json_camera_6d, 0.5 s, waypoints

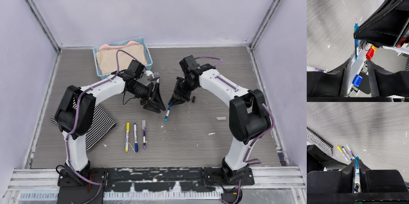R 83 1 958, -42 34 84, 86 45 25, 9. L 32 28 920, 84 43 33, 48 -32 -82, 40. Camera 949, -2 -49 -87
{"right": {"position": [0.083, 0.001, 0.958], "rotation": [0.294, -0.828, 0.477, 0.859, 0.449, 0.248], "gripper": 0.009}, "left": {"position": [0.032, 0.028, 0.920], "rotation": [0.241, -0.847, 0.474, 0.482, -0.320, -0.816], "gripper": 0.040}}

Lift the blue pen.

{"right": {"position": [0.073, 0.000, 0.952], "rotation": [0.260, -0.839, 0.478, 0.850, 0.433, 0.299], "gripper": 0.000}, "left": {"position": [0.032, 0.028, 0.920], "rotation": [0.248, -0.843, 0.477, 0.481, -0.320, -0.816], "gripper": 0.041}}
